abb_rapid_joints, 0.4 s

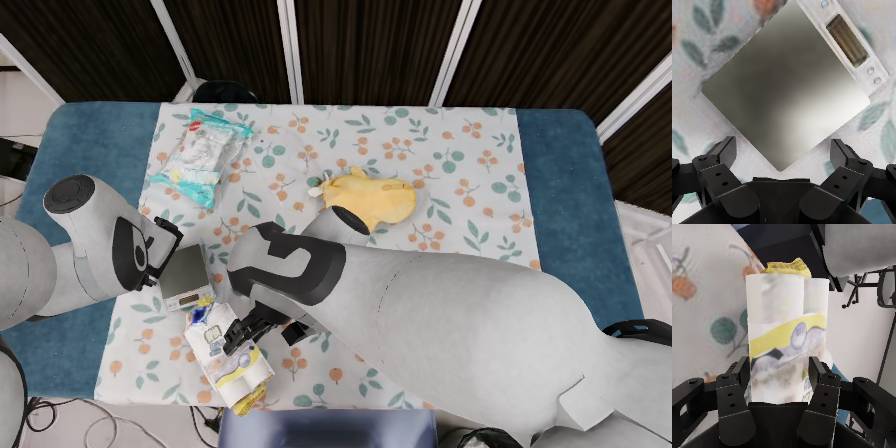R joints 11 23 27 -132 55 133 86, 302 160 81, -48 56 -67, -43 52 74, 52. L joints 4 20 8 -141 -9 161 85, 461 369 14, 0 0 -100, -95 33 0, 85. Camera 229 -11 842, 38 2 -92, 5 -100 0
T_ROB_R: MoveAbsJ [10.9,23.4,27.0,-131.5,55.2,132.7,85.7], vmax, fine, tool0;
T_ROB_R: g_MoveTo 51.5;
T_ROB_L: MoveAbsJ [4.4,20.4,8.2,-140.9,-9.0,160.9,85.1], vmax, fine, tool0;
T_ROB_L: g_MoveTo 84.9;

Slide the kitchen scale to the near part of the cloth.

T_ROB_R: MoveAbsJ [4.4,15.7,26.4,-137.7,59.7,126.1,81.5], vmax, fine, tool0;
T_ROB_R: g_MoveTo 11.7;
T_ROB_L: MoveAbsJ [0.9,17.1,8.1,-146.1,-8.5,163.0,80.8], vmax, fine, tool0;
